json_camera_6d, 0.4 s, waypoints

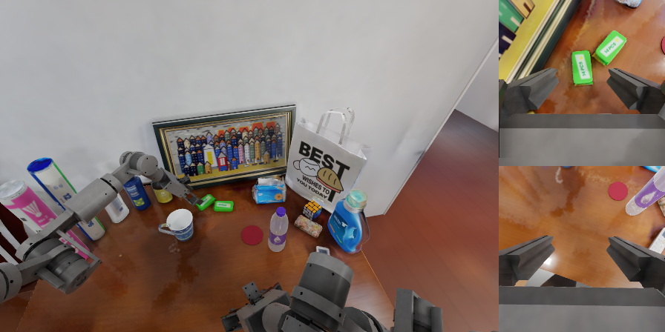R -2 342 590, -20 41 89, 87 -34 35, 74. L -227 127 1005, 40 42 82, 62 53 -57, 72. Base. Camera 860, -1 -73 -69
{"right": {"position": [-0.002, 0.342, 0.590], "rotation": [-0.444, -0.849, 0.286, 0.873, -0.338, 0.351], "gripper": 0.074}, "left": {"position": [-0.227, 0.127, 1.005], "rotation": [0.674, -0.737, 0.050, 0.624, 0.532, -0.572], "gripper": 0.072}, "base": [0.000, 0.000, 0.000]}

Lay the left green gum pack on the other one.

{"right": {"position": [-0.001, 0.342, 0.590], "rotation": [-0.444, -0.849, 0.286, 0.873, -0.338, 0.351], "gripper": 0.074}, "left": {"position": [-0.219, 0.122, 1.009], "rotation": [0.654, -0.756, 0.038, 0.640, 0.526, -0.560], "gripper": 0.064}, "base": [0.000, 0.000, 0.000]}
